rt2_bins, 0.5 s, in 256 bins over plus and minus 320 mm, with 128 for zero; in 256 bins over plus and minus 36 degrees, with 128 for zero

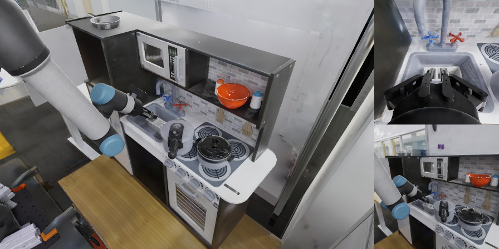R 661 2 30, 70 -5 -71, -8 -100 -1, 22. Camera 142 -620 628, 60 48 -64, 63 -78 0

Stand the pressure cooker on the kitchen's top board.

0 105 105 149 129 120 183 105
